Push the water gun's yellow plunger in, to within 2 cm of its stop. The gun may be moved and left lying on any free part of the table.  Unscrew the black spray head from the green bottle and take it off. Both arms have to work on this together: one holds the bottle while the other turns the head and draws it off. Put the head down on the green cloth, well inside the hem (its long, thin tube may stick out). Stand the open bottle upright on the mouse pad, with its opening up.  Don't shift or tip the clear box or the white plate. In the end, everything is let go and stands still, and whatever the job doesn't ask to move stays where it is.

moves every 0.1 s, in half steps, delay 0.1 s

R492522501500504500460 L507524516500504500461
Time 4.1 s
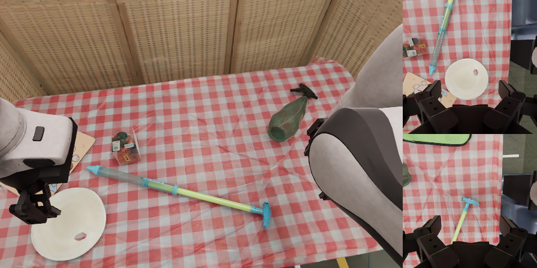C558 R557622301501600500510500401085e569536184 L433618291499600503509503400085e446536172

R486546502500510500460 L517548531500508500461
R479562504500512500460 L523566543498510500464
R485538505500506500466 L513542529498506500473
R487530504502506500476 L512532526500506498482
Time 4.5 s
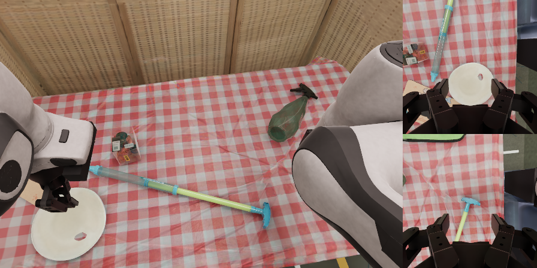C558 R555631301501600499504499400057e568535187 L436627296499600502504502400059e444533180

R485540503502510500485 L515540531500510498491
R479560502500510500495 L521562540498510500500
R485540503500506500500 L513544529
R487532506500508502500 L513532529500506500500
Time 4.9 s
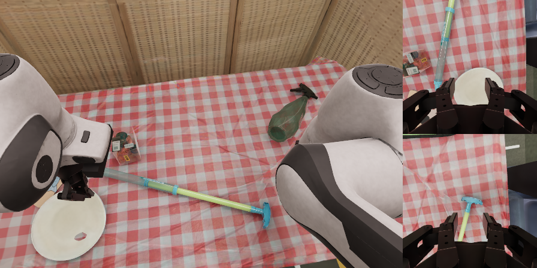C558 R552640302501600500498500400038e567533192 L439637303499600501498501400046e443530191

R484538501500510502500 L515538531502510498500
R479560502500510500500 L521564540500510498500
R485540503502506498500 L513546529498506500500
R487534504502506500500 L513534529498506500500
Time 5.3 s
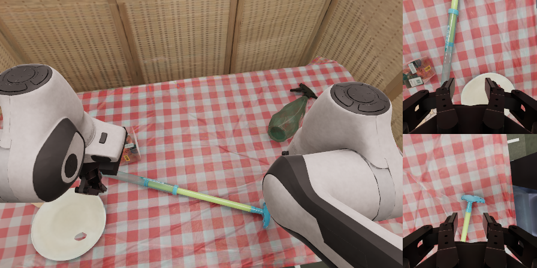C558 R549648302500600499492499400038e566531198 L442646309500600501492501400046e443528203

R486538502500510502500 L515536533500510500500
R479558502500512500500 L519562540500510500500
R485540503500506500500 L513546529
R487534504502506500500 L512536526500506500500
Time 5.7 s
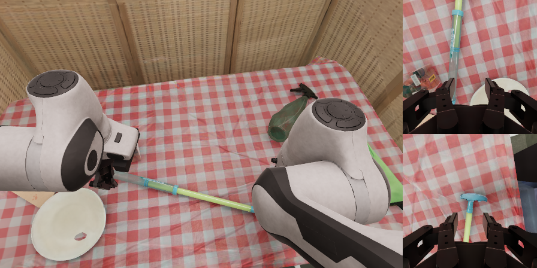C558 R546657302500600499486500401038e564529206 L445656315500600500486500401046e443528216

R487540504500510500500 L513540529500510500500
R483556503500508500500 L518558536498510500500
R487540504500506500500 L513546529
R495526505 L507528519500504500500
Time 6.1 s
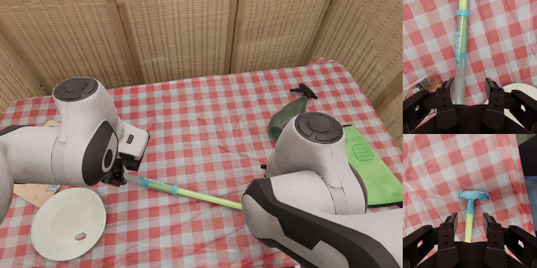C558 R543666303500600499480499402038e563528216 L448665321500600500481500402046e443530227

R496524501 L504524511
R494530499500502500500 L505536509
R498526502 L504532511500502500500
R500516502502502500500 L504520511
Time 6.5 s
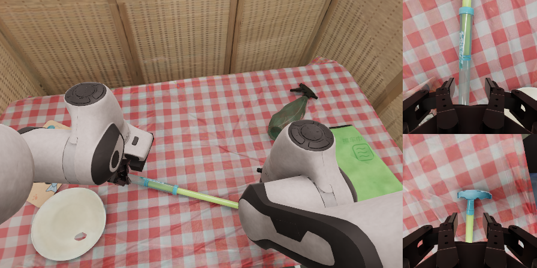C558 R542671303500600499479499402038e562528222 L449671323501600500479500402046e443532234

R500514502 L503512507
R498514500 L503514505500502500500
R498512502500502500500 L503516507
R498512502 L503516507
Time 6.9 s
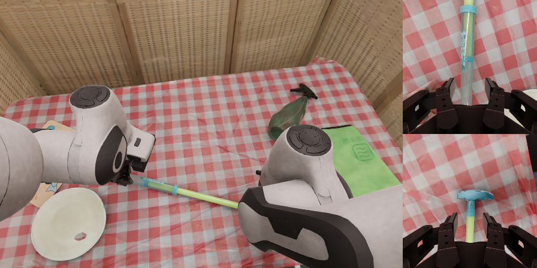C558 R542674303499600500478500403038e561528225 L450674324501600500478500402046e443533237

R498512502 L503516507500502502500
R500508502 L501510504
L501504504
hold
